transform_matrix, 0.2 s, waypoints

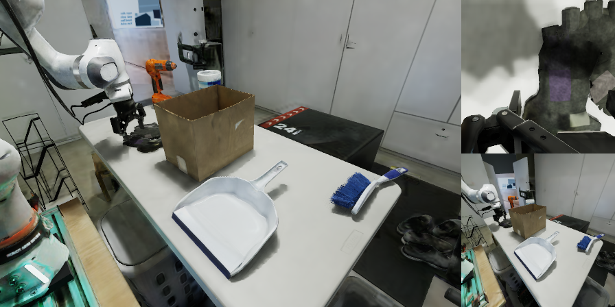R 401 257 48, 6 3 -100, 90 42 7, 89. Camera 136 -591 460, 57 62 -54, 73 -69 -3
matrix: -0.424 0.903 0.064 0.401 0.906 0.423 0.028 0.257 -0.002 0.069 -0.998 0.048; gripper: 0.089

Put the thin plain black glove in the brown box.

matrix: -0.389 0.919 0.058 0.399 0.921 0.388 0.019 0.258 -0.005 0.061 -0.998 0.013
